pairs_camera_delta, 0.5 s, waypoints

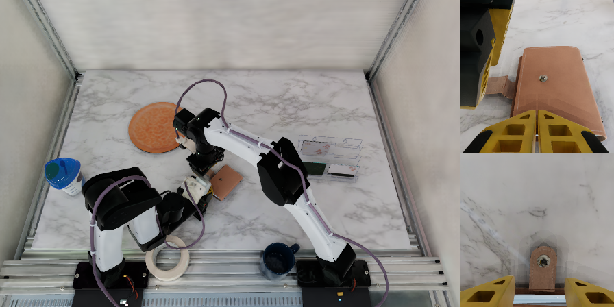R -75 46 1029, -4 50 87, 66 -64 40, 35. L -65 107 996, 60 -46 66, 77 55 -32, 0. Camera 944, 1 -51 -86

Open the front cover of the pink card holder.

R: position x=+3 y=+6 z=+14 rotation rx=-1.4 ry=+0.9 rz=-0.7 grip=+1 | L: position x=-3 y=+6 z=+7 rotation rx=-1.5 ry=-1.4 rz=+0.8
